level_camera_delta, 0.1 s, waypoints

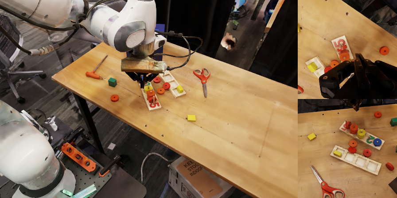R -25 579 591, 0 100 -1, -100 0 8, 0. Camera 698, 0 75 67, 100 0 0

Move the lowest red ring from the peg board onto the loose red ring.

R509506500491490498540
